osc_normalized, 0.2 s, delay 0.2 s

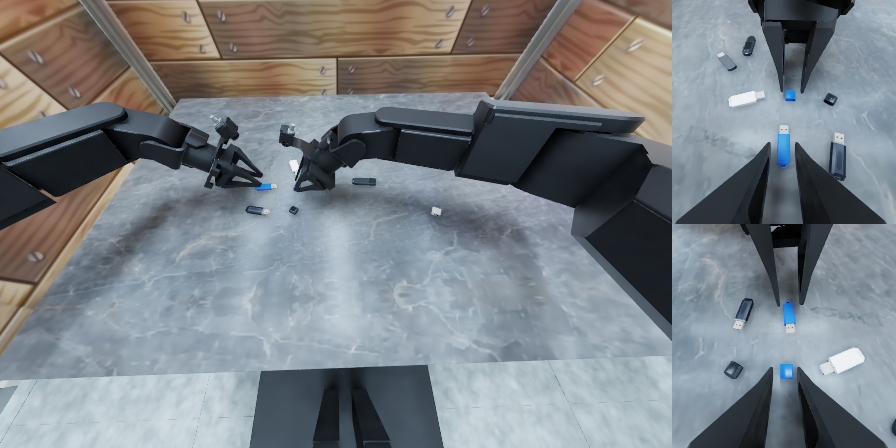R 525 113 23, -2 71 -70, 100 0 -2, 27. L 531 212 35, 6 -74 -67, -100 -8 0, 27. Base. Camera 218 24 367, 49 0 -87, -1 -100 -1

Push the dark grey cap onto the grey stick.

[0.051, -0.153, 0.019, -0.101, 0.010, -0.125, 0.31, 0.035, -0.030, 0.010, 0.007, -0.012, 0.072, 0.32, 0.000, 0.000, 0.000]
